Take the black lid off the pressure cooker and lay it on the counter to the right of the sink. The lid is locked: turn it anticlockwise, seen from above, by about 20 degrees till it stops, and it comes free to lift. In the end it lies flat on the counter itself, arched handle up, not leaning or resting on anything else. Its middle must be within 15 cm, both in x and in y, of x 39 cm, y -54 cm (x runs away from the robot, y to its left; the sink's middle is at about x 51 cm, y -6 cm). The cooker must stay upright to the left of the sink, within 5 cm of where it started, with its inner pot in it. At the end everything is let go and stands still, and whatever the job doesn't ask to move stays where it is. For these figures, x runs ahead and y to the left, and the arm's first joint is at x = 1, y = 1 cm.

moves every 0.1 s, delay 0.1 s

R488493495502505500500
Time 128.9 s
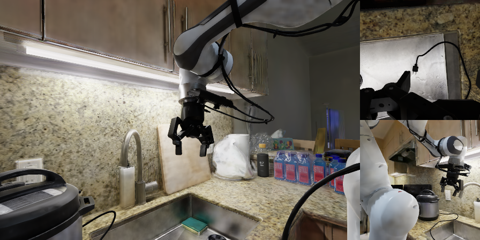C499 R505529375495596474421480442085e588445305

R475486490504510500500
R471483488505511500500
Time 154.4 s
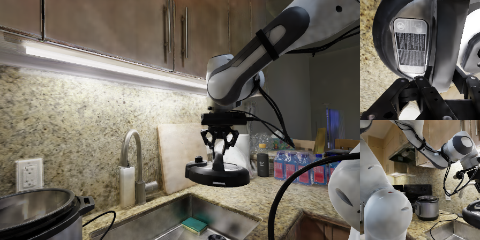C499 R533533418503594533401498515028e590447295

R522506538503499497490
R524506540503499497490
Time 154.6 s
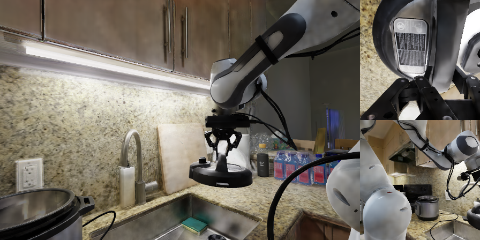C499 R538535422503594534401497516028e589447297

R524506542503499497490
R527506546503500497490
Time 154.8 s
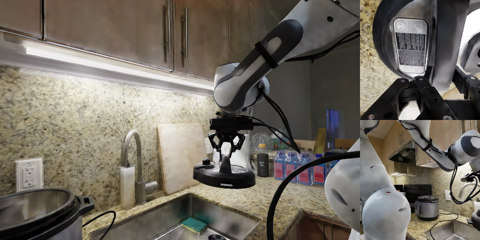C499 R542537426503594534401497517028e588446299

R522504542503500497490
R523505544502500496490
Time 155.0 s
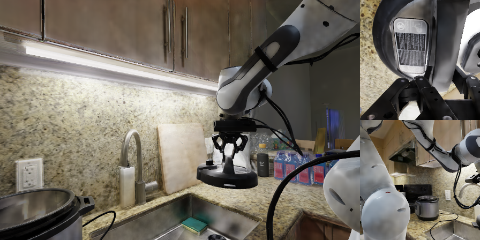C499 R546539430503594534402497517028e587445302

R524507545502499496490
R527508548503499496490
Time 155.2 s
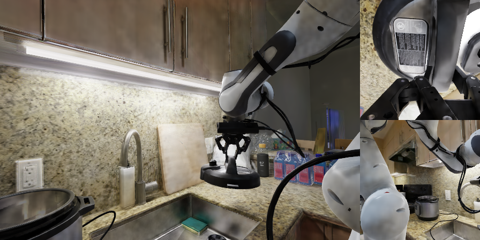C499 R550540434503594534402497518028e586445305

R522507543503499497490
R523508544502500497490
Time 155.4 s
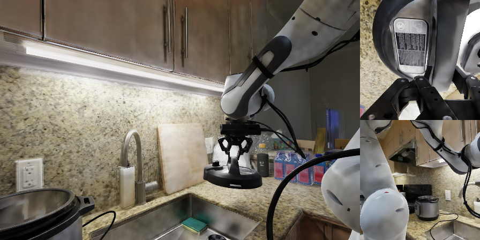C499 R554542438504594534402497519028e585444309

R524510545502500497490
R525511548502500497490
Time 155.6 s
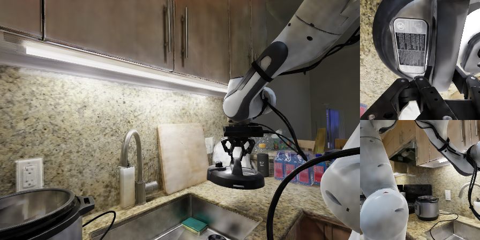C499 R558544442504594534402498519028e584444312

R520509543502500497490
R521512543
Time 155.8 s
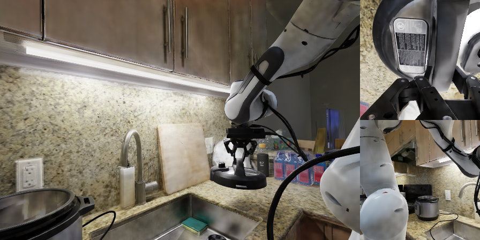C499 R562546446505594534402498520028e583444316

R521514545
R523516547501500498490
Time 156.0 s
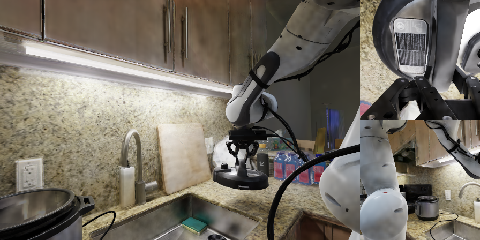C499 R566548450506594534402498521028e581444321

R519513542
R520515543
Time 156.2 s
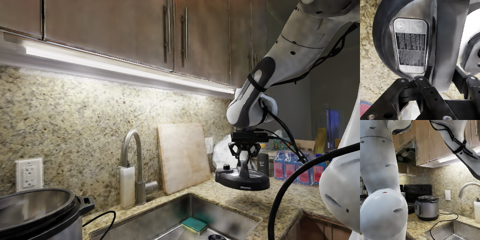C499 R570550455506594534402498521028e580444325

R520518545
R522520547
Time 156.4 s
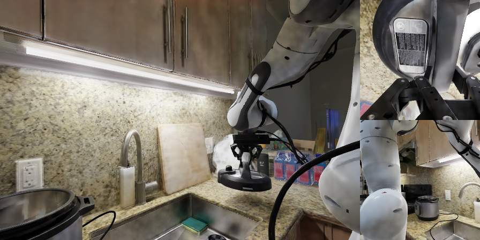C499 R573553458506594534402498522028e578445330

R519518542502499498490
R519522541502499498490
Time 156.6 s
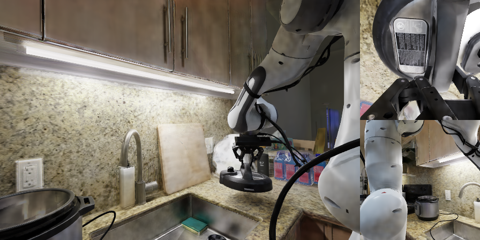C499 R577555463506594534403498522028e576446334

R518525541
R518526540
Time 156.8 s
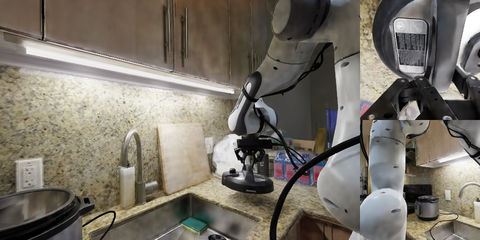C499 R580559466506594534403498523028e575447339

R516525538501498497490
R512523533501498497490
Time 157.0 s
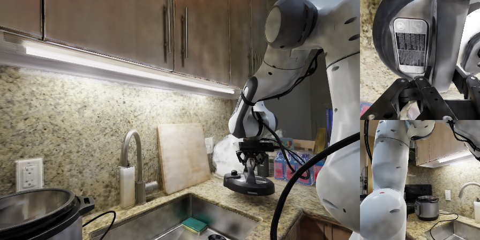C499 R583562470506594534403498523028e573449344

R507521529
R501515524
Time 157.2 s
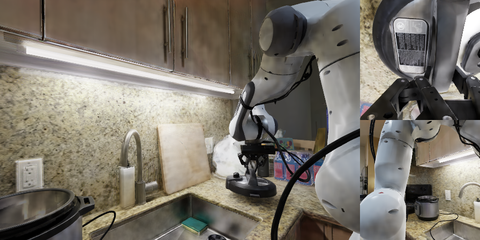C499 R586565473507594534403499523028e572451348

R497514519
R495512516
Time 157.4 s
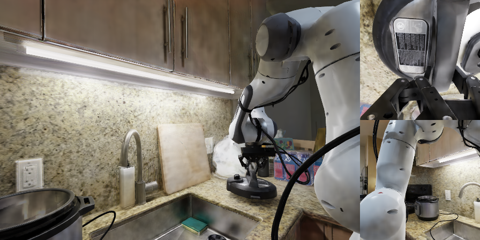C499 R587568474508594534403500523028e571452351

R495512514
R495509512
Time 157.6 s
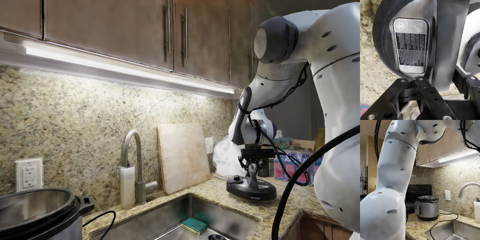C499 R587569475508594534403500523028e571453352

R496510512
R496510512
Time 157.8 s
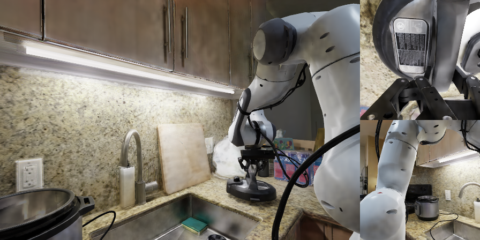C499 R587571475508594534403500523028e571453353

R496509512
R496510511
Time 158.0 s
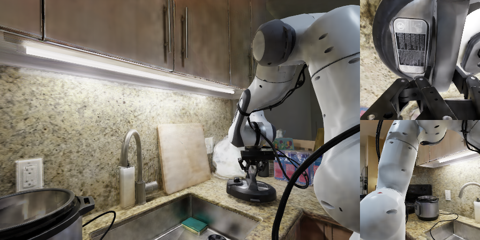C499 R587572475508594534403500523028e571454354

R495510511
R495508511
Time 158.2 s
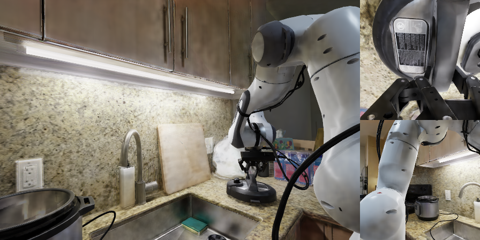C499 R587573475508594534403500523028e570454355

R495506511
R495504511
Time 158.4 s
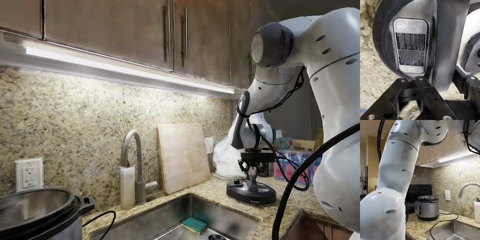C499 R587574475508594534403500523028e570454355

R495503510
R496503509
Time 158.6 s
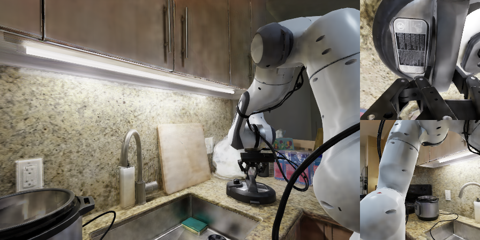C499 R586574476508594535403500522028e570455355

R498503507
R499502504
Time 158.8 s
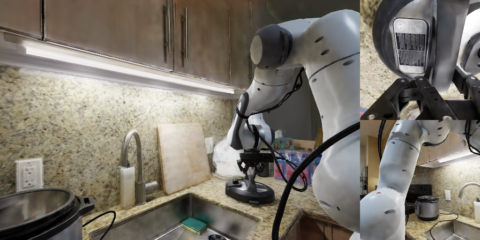C499 R586574477508593535402500521028e570455356

R500502501
hold
